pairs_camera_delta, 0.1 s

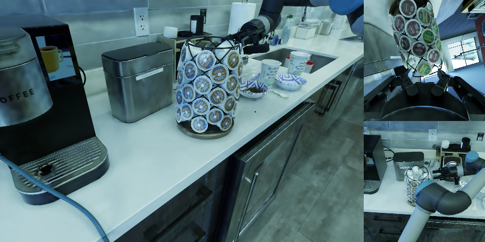R 162 -247 672, -66 52 -54, 70 15 -70, 72. Camera 402, 2 -84 -54

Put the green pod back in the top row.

position x=+9 y=-8 z=+8 rotation rx=-0.2 ry=+0.0 rz=+0.0 grip=+1
